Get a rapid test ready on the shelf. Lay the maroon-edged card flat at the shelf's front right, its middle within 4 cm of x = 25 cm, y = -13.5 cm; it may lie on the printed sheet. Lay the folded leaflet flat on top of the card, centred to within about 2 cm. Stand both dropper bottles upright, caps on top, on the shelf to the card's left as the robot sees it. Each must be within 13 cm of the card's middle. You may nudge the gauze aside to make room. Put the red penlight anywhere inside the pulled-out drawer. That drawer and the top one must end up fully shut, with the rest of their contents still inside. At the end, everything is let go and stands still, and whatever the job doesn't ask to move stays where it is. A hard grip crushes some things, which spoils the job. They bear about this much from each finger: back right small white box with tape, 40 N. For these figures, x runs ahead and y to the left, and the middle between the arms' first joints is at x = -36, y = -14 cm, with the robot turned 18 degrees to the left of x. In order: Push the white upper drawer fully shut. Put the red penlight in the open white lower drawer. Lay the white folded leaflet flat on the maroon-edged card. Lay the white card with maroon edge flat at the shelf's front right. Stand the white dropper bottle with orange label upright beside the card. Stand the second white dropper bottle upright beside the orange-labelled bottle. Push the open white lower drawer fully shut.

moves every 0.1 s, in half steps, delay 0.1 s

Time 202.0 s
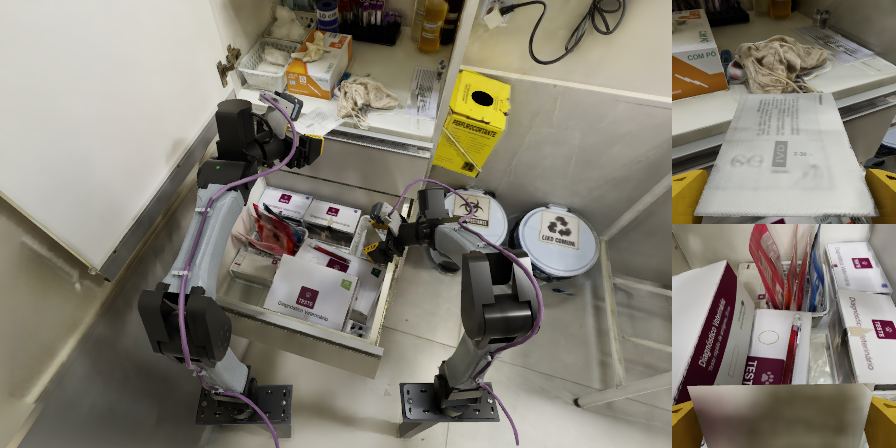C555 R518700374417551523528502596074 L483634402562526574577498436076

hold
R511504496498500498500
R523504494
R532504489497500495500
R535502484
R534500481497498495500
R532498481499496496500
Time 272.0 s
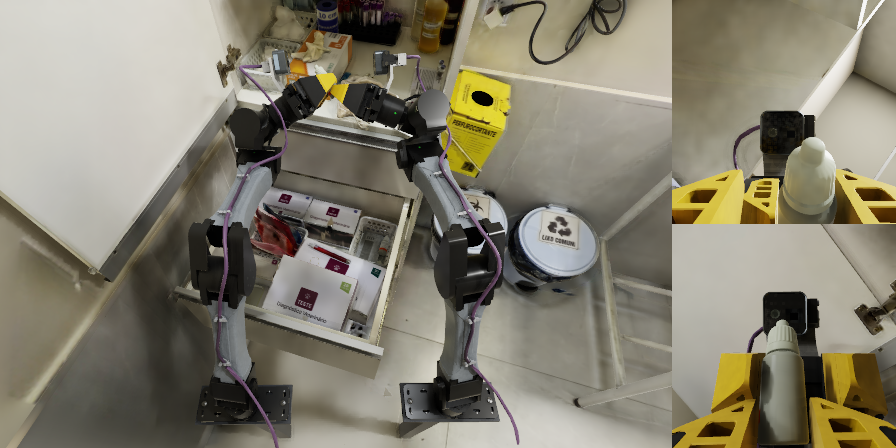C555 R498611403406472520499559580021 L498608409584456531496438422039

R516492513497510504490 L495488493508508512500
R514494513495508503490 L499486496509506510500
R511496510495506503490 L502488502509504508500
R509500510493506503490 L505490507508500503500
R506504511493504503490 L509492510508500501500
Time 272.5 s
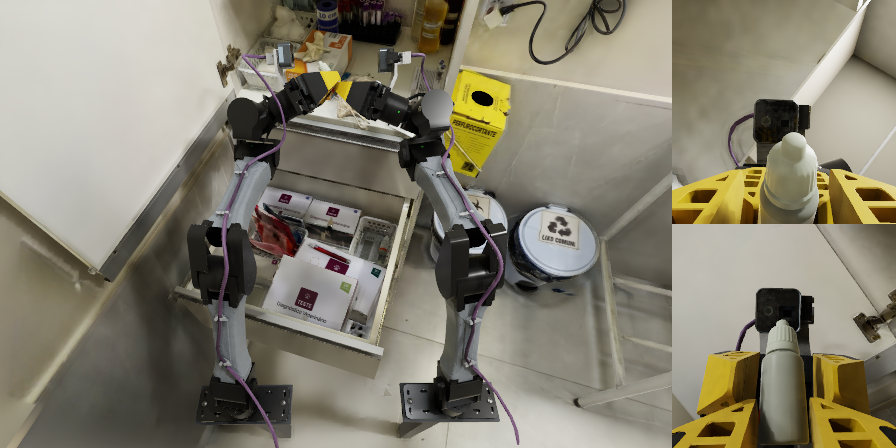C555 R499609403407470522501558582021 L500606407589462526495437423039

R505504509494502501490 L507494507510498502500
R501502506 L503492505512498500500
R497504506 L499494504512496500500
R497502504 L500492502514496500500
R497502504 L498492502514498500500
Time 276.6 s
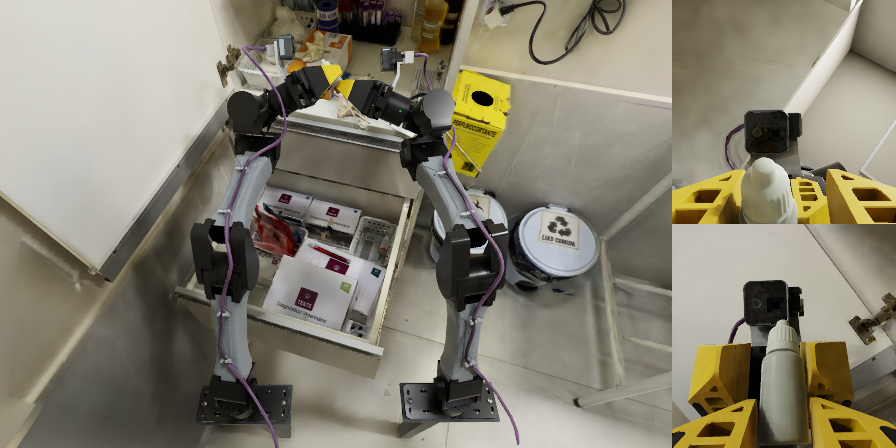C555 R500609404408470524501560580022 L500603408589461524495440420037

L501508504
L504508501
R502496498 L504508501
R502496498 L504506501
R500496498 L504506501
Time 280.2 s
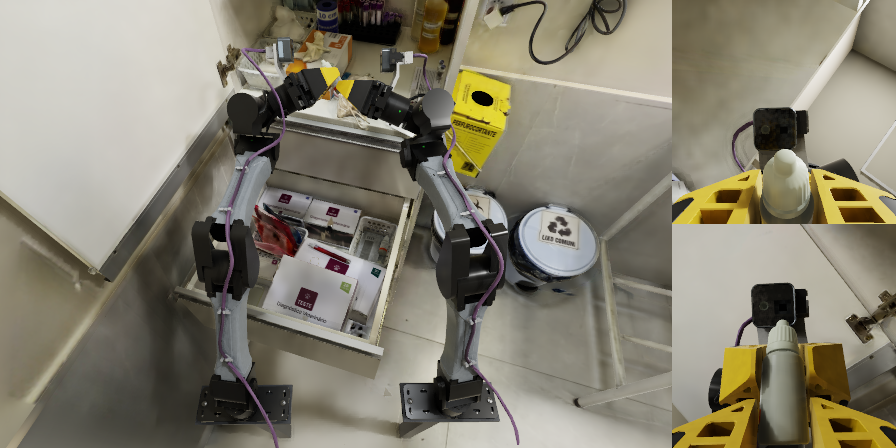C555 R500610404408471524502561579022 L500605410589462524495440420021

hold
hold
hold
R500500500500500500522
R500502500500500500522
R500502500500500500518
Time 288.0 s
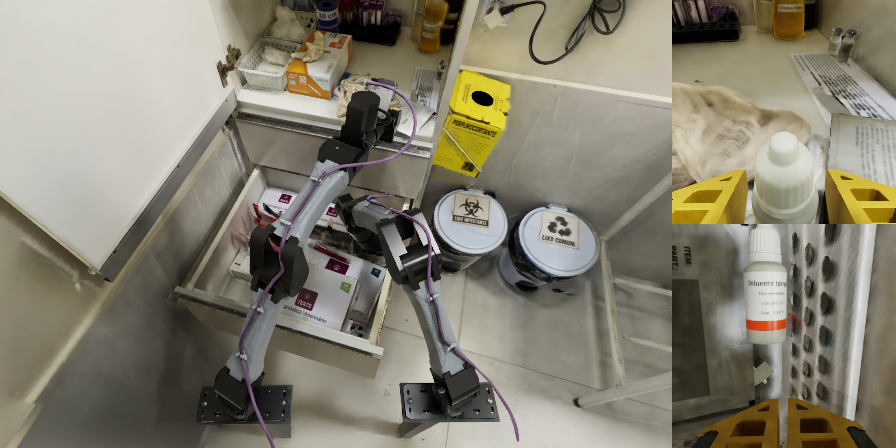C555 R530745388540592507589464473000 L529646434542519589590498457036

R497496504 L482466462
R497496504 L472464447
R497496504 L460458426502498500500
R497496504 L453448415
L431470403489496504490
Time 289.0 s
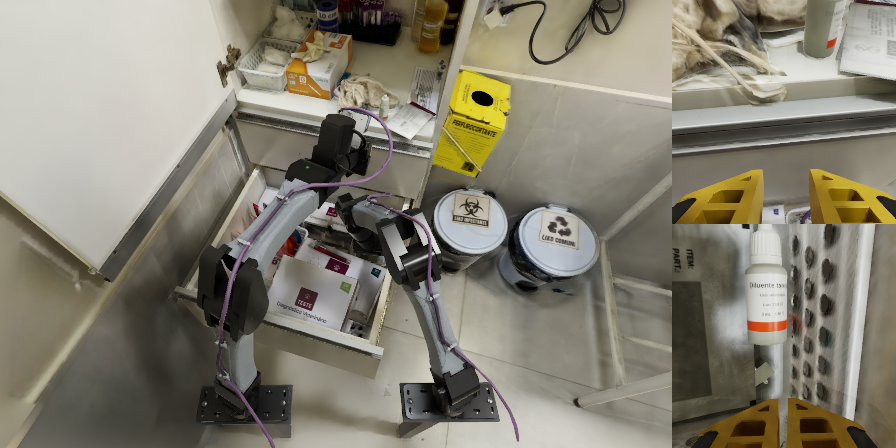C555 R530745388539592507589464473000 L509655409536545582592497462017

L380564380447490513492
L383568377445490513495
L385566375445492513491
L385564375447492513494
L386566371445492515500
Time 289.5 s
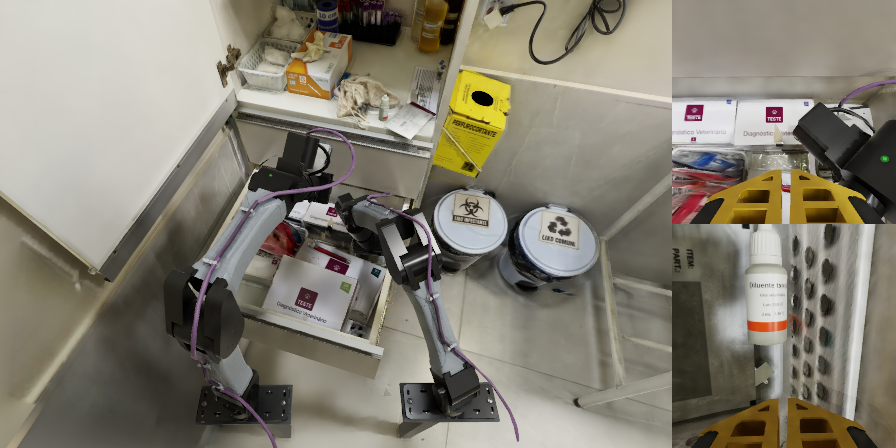C555 R530744388539592507589464473000 L486671391523574563596494471000

L388566370445494515500
L390566368444496517500
L391568364442498517500
L393566362440498518500
L394566360438500518500
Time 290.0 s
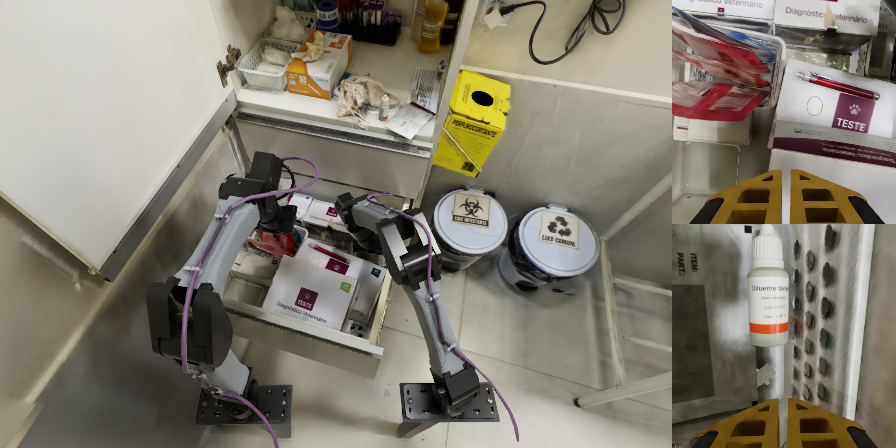C555 R530744389539592508589464473000 L465686374512592537598495482000

L400566359438500518500
L402572360438500518500
L426574372453504516500
L446574389467506513500
L462550402482508509500
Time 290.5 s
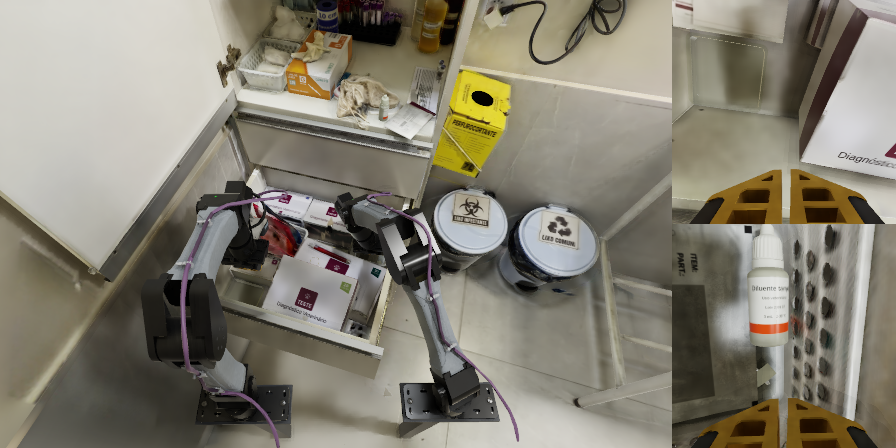C555 R530744389539592508589464473000 L446702354504600503599496489000

L467522421499508508500
L466492437509506510500
L468484438509506510500
L471484442505506509500
L473488441501506508500
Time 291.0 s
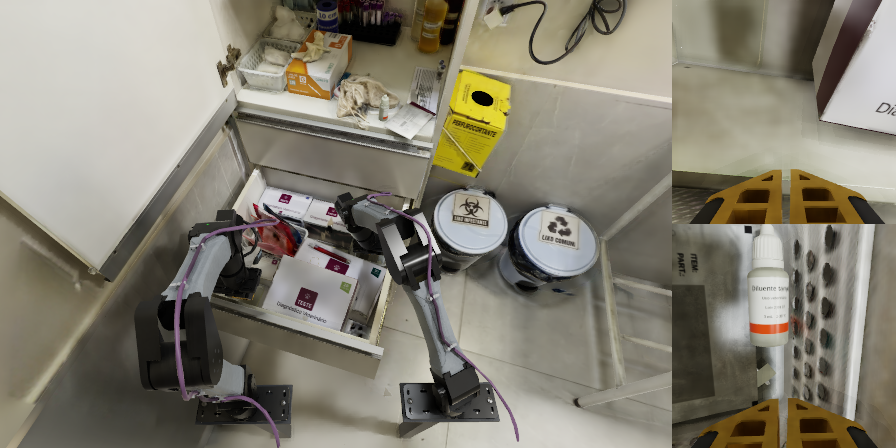C555 R530744389539592508589464473000 L441710338503600495599496488000

L476490447501506508500
L478490450499506508500
L481492446493506507500
L483496444489504506500
L487498445487504508500
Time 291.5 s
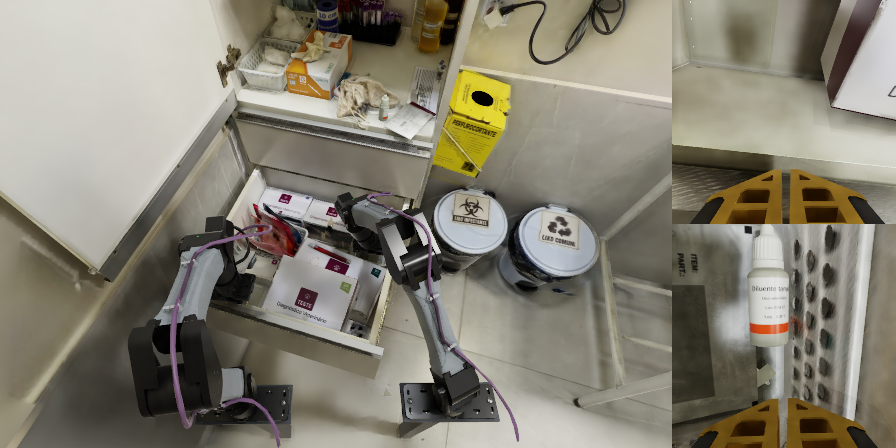C555 R530744389539592508589464473000 L439709336503600502599498487000

L489500445485502508500
L489500443485502508500
L489500443483502507500
L489500443483502507500
L491500446481502507500
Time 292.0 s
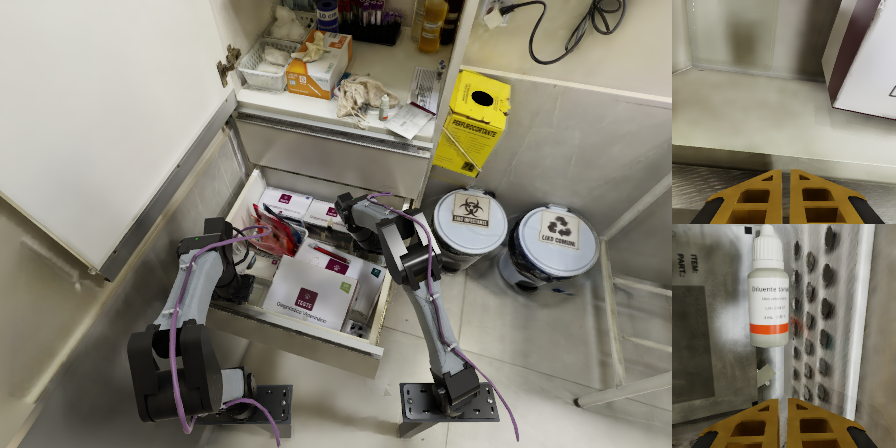C555 R530744389539592508589464473000 L439709336502600504599498486000

L491500448481500505500
L492500450481500505500
L492500452481500505500
L494502454481500505500
L495500459481500503500
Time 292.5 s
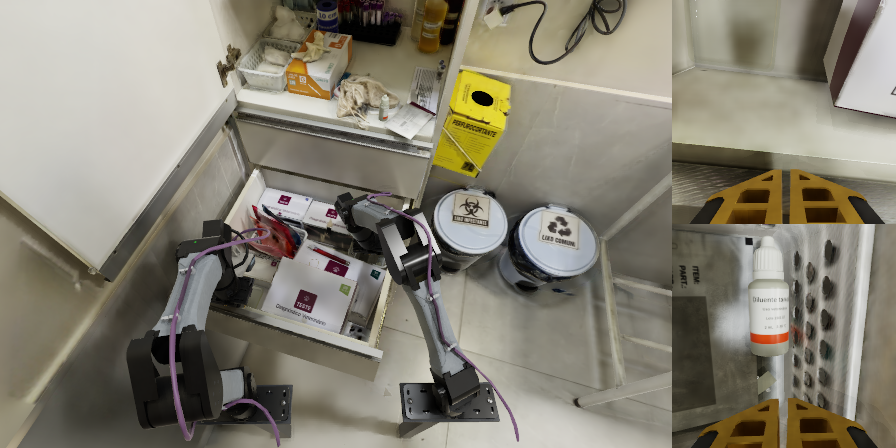C555 R530744389539592508589464473000 L438709334501600504599500485000

L496500463484498501500
L497500467486498502500
L497500467486498502500
R501516496 L497500467486498502500
R503530494500500502500 L497500467486498502500
R503544492 L497500467486498502500
R504558490499500504500 L497500467486498502500
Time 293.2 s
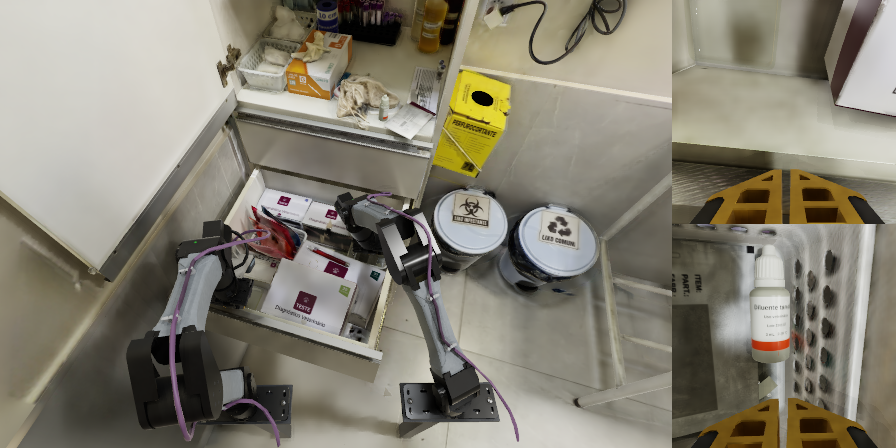C555 R529744389539592509589465473000 L438709333500600503599500485000

R506564489 L497500467486498502500
R508568489 L497500467486498502500
R510562500 L497500467486498502500
R515560505494500501500 L497500467486498502500
R519558509490500498500 L497500467486498502500
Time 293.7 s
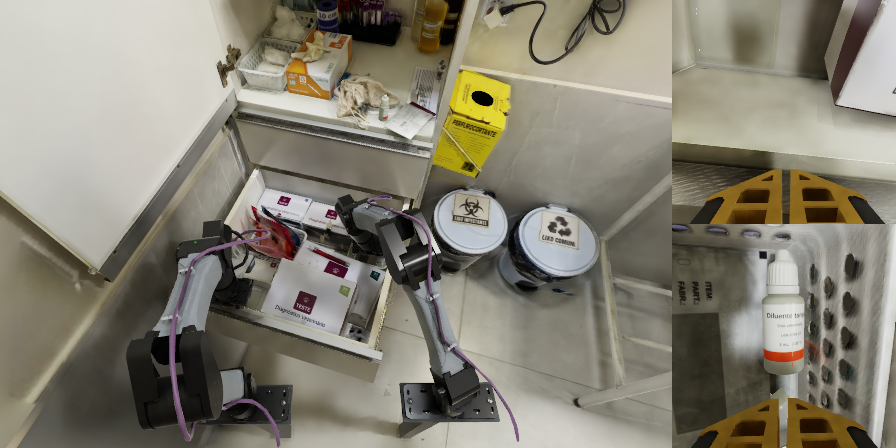C555 R529747390537592511590468471000 L438709333500600503599500485000

R518554515492500499500 L497500467486498502500
R515548509492500499500 L497500467486498502500
R513544492490498498500 L497500467486498502500
R513546486488498498500 L497500467486498502500
R513548484488498498500 L497500467486498502500
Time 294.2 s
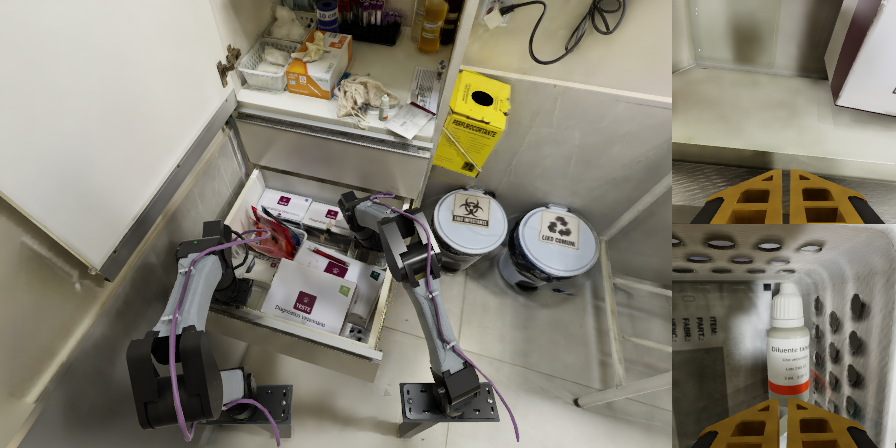C555 R530748394536592513590469470000 L438709333500600503599500485000

R513538484488500498500 L497500467486498502500
R513530484488500498500 L497500467486498502500
R512516488490500498500 L497500467486498502500
R512504492492500499500 L497500467486498502500
R511496494492500499500 L497500467486498502500
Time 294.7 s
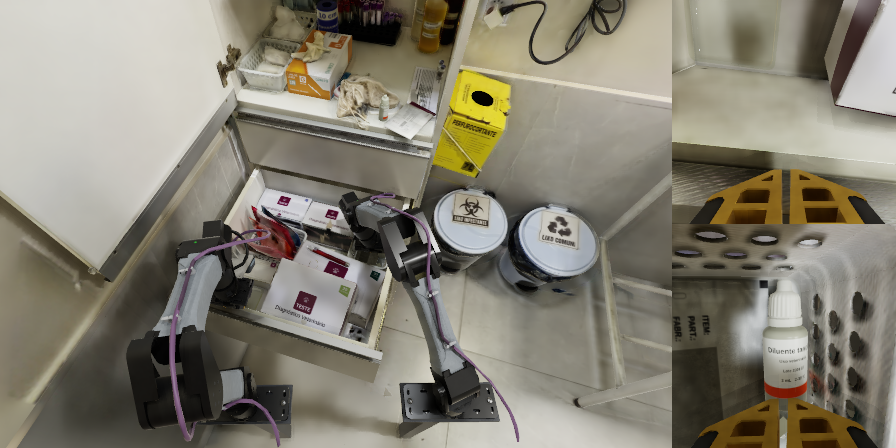C555 R531749394536593511590468471000 L438709333500600503599500485000

R513490496494500501500 L497500467486498502500
R511494496 L497500467486498502500
R509498493 L497500467486498502500
R505498495 L497500467486498502500
R503498494 L497500467486498502500
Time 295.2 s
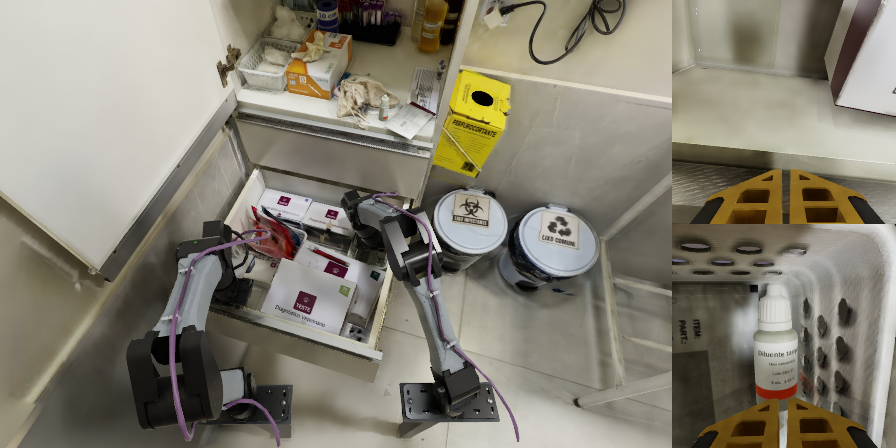C555 R532748394536593510590468471000 L438709333500600503599500485000

R503498494 L497500467486498502500
R503498494 L497500467486498502500
R503498496 L497500467486498502500
R502496498 L497500467486498502500
R502496498 L497500467486498502500
L497500467486498502500
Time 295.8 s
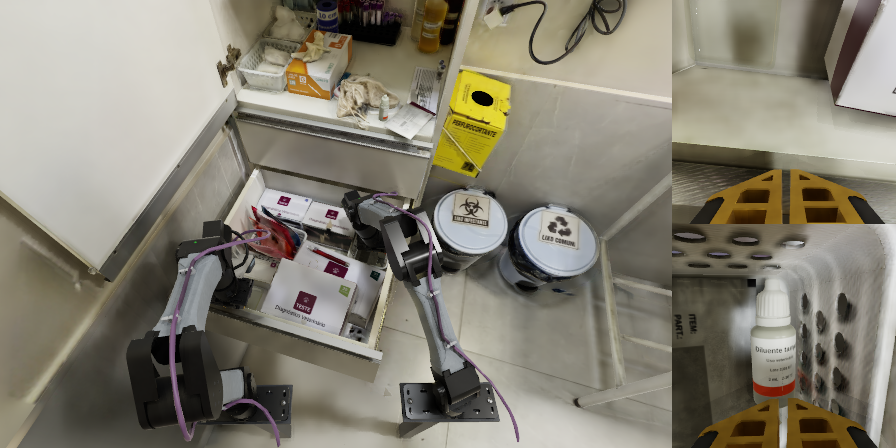C555 R532749393536593508590467472000 L438709333500600503599500485000

L497500467486498502500
L497500467486498502500
L497500467486498502500
L497500467486498502500
L497500467486498502500
L497500467486498502500
L497500467486498502500
L497500467486498502500
L497500467486498502500
R495498491496502501500 L497500467486498502500
R489498482492502501500 L497500467486498502500
R484500475488504502500 L497500467486498502500
R480502472486506502500 L497500467486498502500
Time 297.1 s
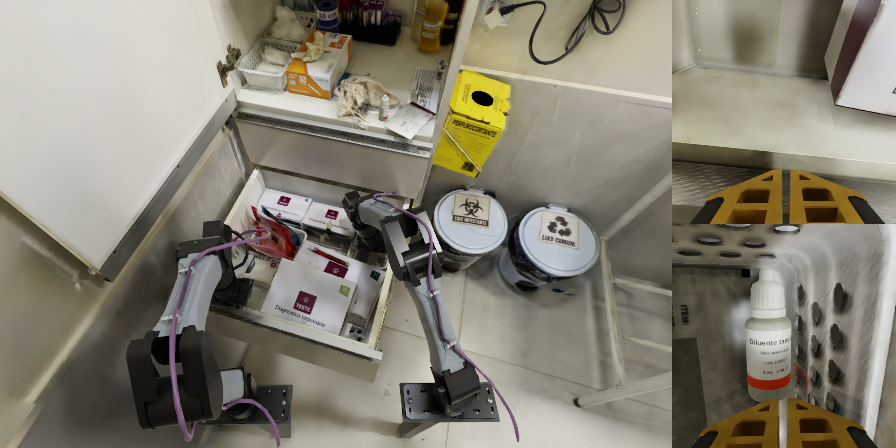C555 R532748392536593505590467473000 L438709333500600503599500485000

R482514475489506502500 L497500467486498502500
R484528475490506500500 L497500467486498502500
R488534476492504499500 L497500467486498502500
R490538478492502499500 L497500467486498502500
R491544480492502499500 L497500467486498502500
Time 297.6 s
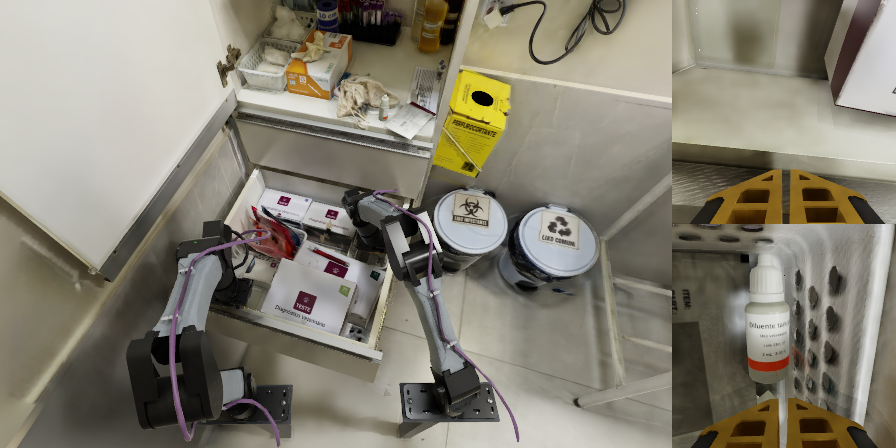C555 R531747391534594502590468472000 L438709333500600503599500485000

R491548480492502497500 L497500467486498502500
R493552481492502497500 L497500467486498502500
R493558481492502497500 L497500467486498502500
R495560481492502497500 L497500467486498502500
R495560481494502497500 L497500467486498502500
R495560481494502497500 L497500467486498502500
R495560481492502497500 L497500467486498502500
R495560479492502497500 L497500467486498502500
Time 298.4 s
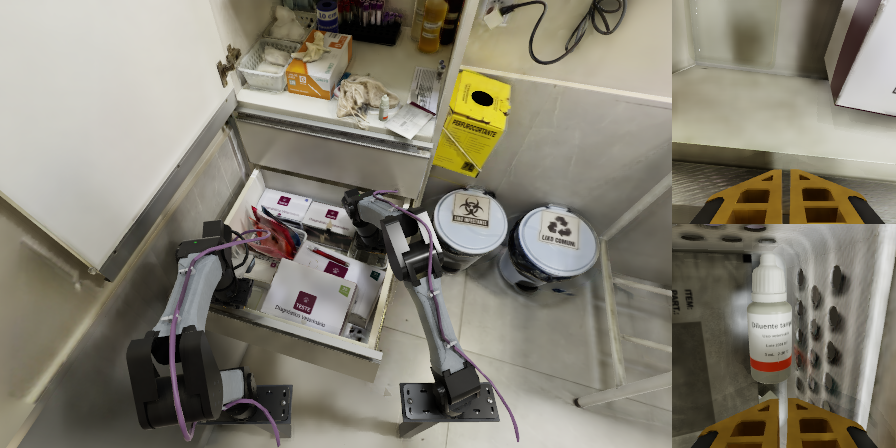C555 R531747391534594502591468472000 L438709333500600503599500485000

R495558479492502497500 L497500467486498502500
R495552481494502497500 L497500467486498502500
R494536485 L497500467486498502500
R495516493 L497500467486498502500
L497500467486498502500
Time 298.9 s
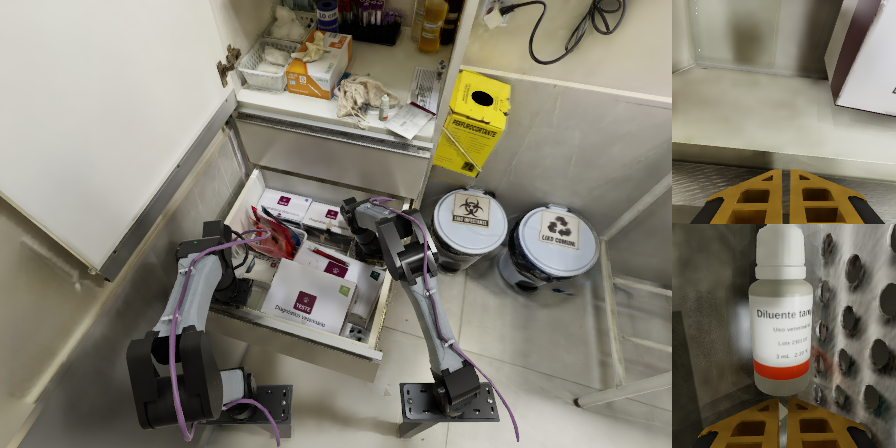C555 R531754388535594499590466472000 L438709333500600503599500485000

L497500467486498502500
L497500467486498502500
L497500467486498502500
L497500467486498502500
L497500467486498502500
L497500467486498502500
L497500467486498502500
L497500467486498502500
L497500467486498502500
L497500467486498502500
L497500467486498502500
L497500467486498502500
L497500467486498502500
L497500467486498502500
R503498507502498498500 L497500467486498502500
R504498513504496499500 L497500467486498502500
R505498519509496497500 L497500467486498502500
R508498524511496496500 L497500467486498502500
R509498528513494494500 L497500467486498502500
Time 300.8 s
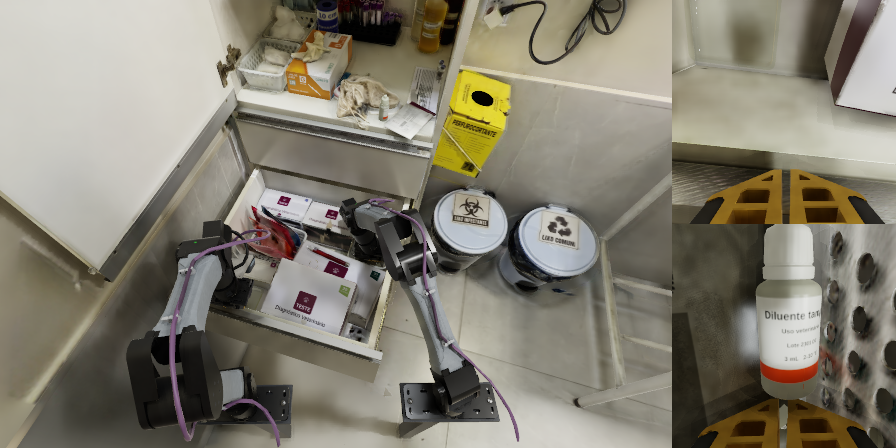C555 R530755388535594500590467472000 L438709333500600503599500485000

R510496534515492494500 L497500467486498502500
R509494530513494494500 L497500467484498501500
R508492526511494494500 L497500467486498502500
R504492525511494496500 L497500467486498502500
R506492523509496495500 L497500467486498502500
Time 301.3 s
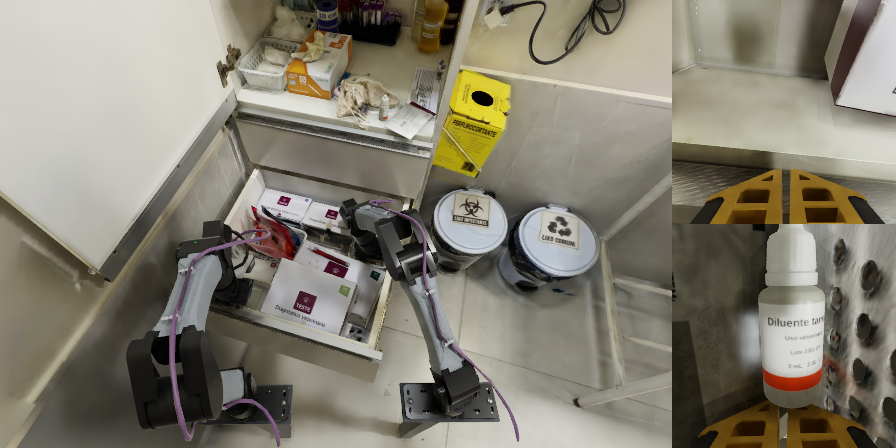C555 R531755389536593503590466472000 L438709333500600503599500485000

R507492521509496495500 L497500467486498502500
R505492521509496495500 L497500467486498502500
R503492519509496497500 L497500467486498502500
R502494514506498499500 L497500467486498502500
R503494509 L497500467486498502500
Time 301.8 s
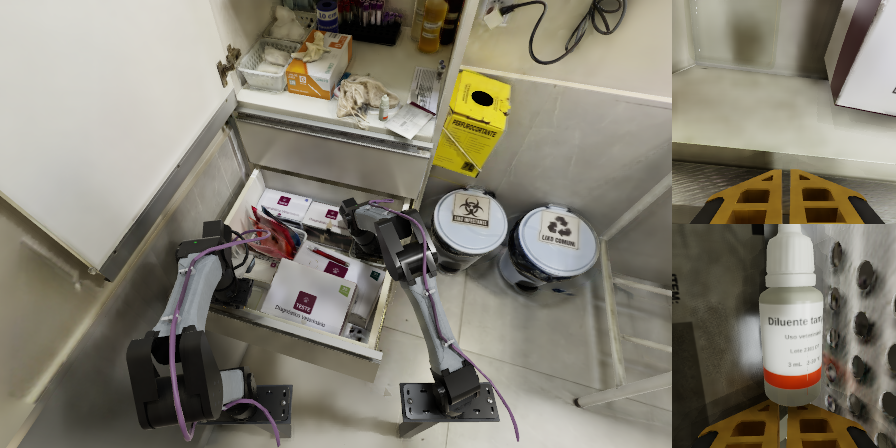C555 R531755391537593506590466472000 L438709333500600503599500485000

R501496504 L497500467486498502500
R500496502 L497500467486498502500
R500496500 L497500467486498502500
R500496500 L497500467486498502500
R500496500 L497500467486498502500
R500496500 L497500467486498502500
R500496500 L497500467486498502500
R500496500 L497500467486498502500
R498496502 L497500467486498502500
R498496502 L497500467486498502500
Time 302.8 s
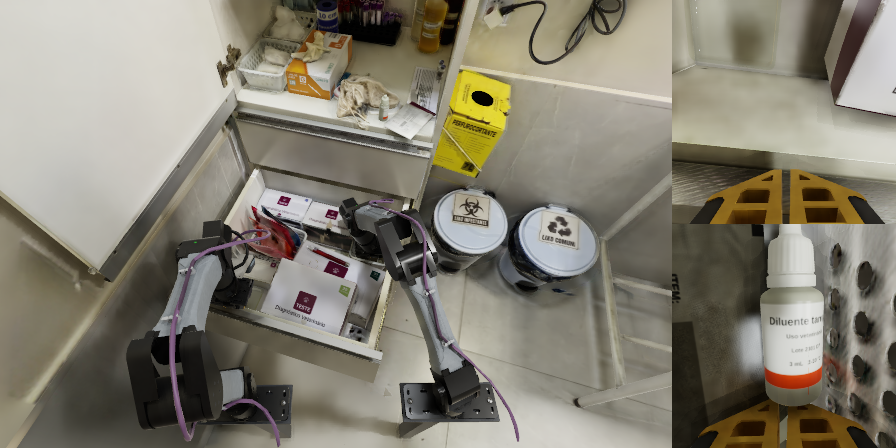C555 R531755392538592508590466473000 L438709333500600503599500485000

R498496502 L497500467486498502500
R498496502 L497500467486498502500
R498496500 L497500467486498502500
R498496500 L497500467486498502500
R498496500 L497500467486498502500
R498496500 L497500467486498502500
R498496500 L497500467486498502500
L497500467486498502500
L497500467486498502500
L497500467486498502500
L497500467486498502500
L497500467486498502500
R504500501 L497500467486498502500
R506502503 L497500467486498502500
R507500505 L497500467486498502500
R509502508 L497500467486498502500
R507500507 L497500467486498502500
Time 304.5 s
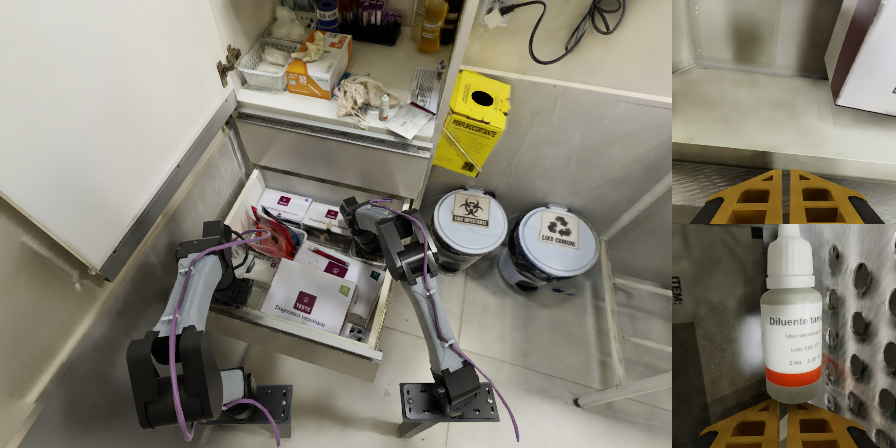C555 R531755392537593508590467472000 L438709333500600503599500485000

R507500507 L497500467486498502500
R507500507 L497500467486498502500
R507500507 L497500467486498502500
R507500507 L497500467486498502500
R507500507 L497500467486498502500
R505500507 L497500467486498502500
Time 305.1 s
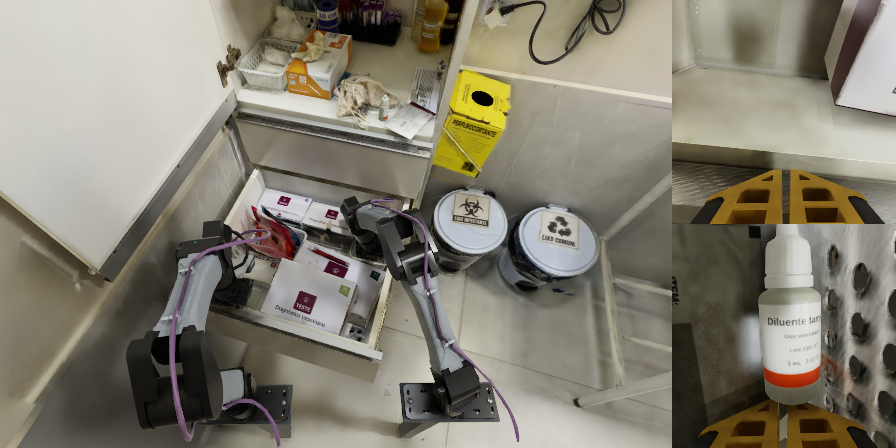C555 R532755392536593507590467472000 L438709333500600503599500485000

R503500509 L497500467486498502500
R503502509 L497500467486498502500
R503504507 L497500467486498502500
R501506506 L497500467486498502500
R501506506 L497500467486498502500
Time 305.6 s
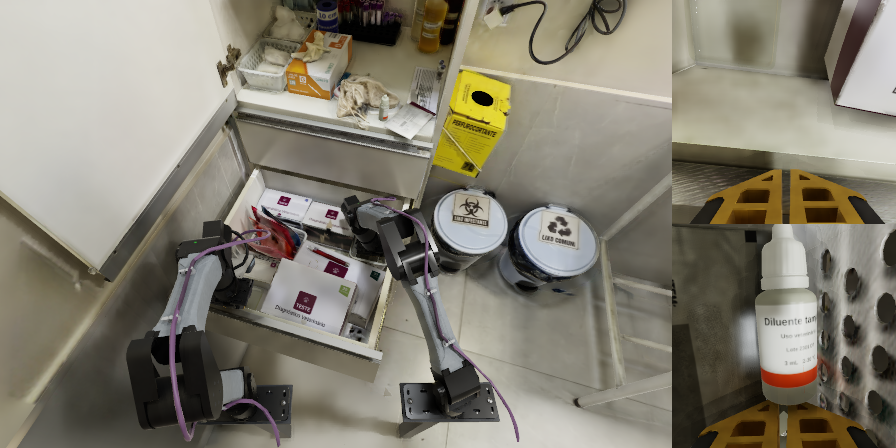C555 R532754392537593506590466473000 L438709333500600503599500485000

R501506506 L497500467486498502500
R501506506 L497500467486498502500
R501506504 L497500467486498502500
R502506502 L497500467486498502500
R502506502 L497500467486498502500
R502506502 L497500467486498502500
R502504502 L497500467486498502500
R502504502 L497500467486498502500
R502504502 L497500467486498502500
R502504502 L497500467486498502500
R502504502 L497500467486498502500
R502504502 L497500467486498502500
R502504502 L497500467486498502500
R502502502 L497500467486498502500
L497500467486498502500
L497500467486498502500
L497500467486498502500
R499492504 L497500467486498502500
R499486504 L497500467486498502500
R499480504 L497500467486498502500
R499472506 L497500467486498502500
R499466508 L497500467486498502500
R501460508 L497500467486498502500
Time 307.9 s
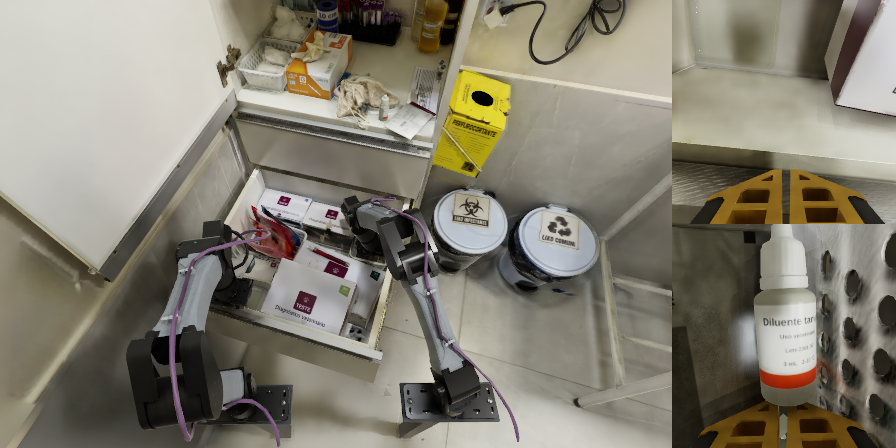C555 R532754393537593506590466473000 L438709333500600503599500485000

R501458508 L497500467486498502500
R503456509504500503500 L497500467486498502500
R503458507 L497500467486498502500
R503460507 L497500467486498502500
R503460507 L497500467486498502500
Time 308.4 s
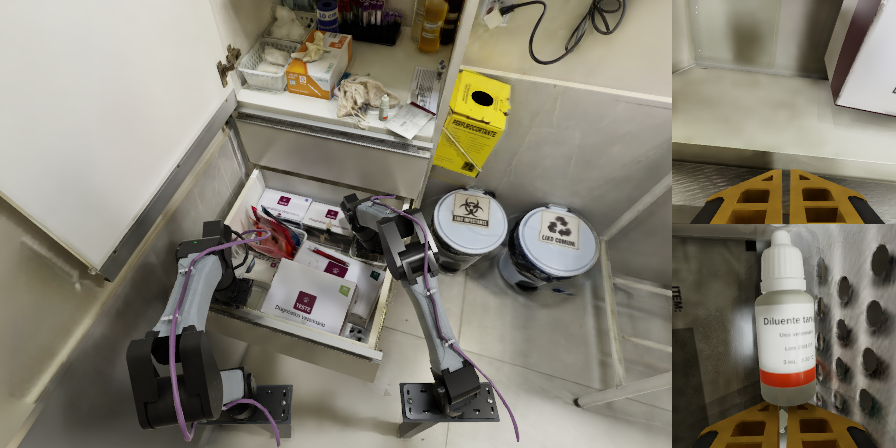C555 R532753393537593506590466473000 L438709333500600503599500485000

R503462507 L497500467486498502500
R503462507 L497500467486498502500
R503460507 L497500467486498502500
R503462507 L497500467486498502500
R501466504 L497500467486498502500
R501472504 L497500467486498502500
R501474504 L497500467486498502500
R502478502 L497500467486498502500
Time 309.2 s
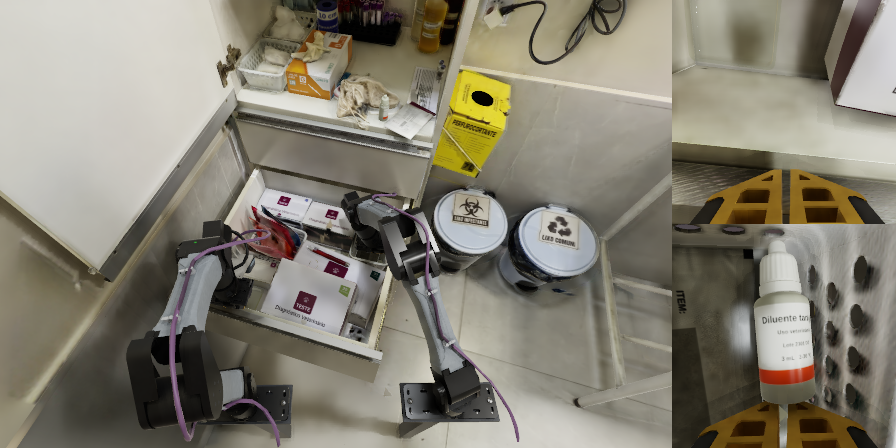C555 R532750394537593507590466473000 L438709333500600503599500485000

R500486502 L497500467486498502500
L497500467486498502500
R499502496 L497500467486498502500
R499504496 L497500467486498502500
R499504496 L497500467486498502500
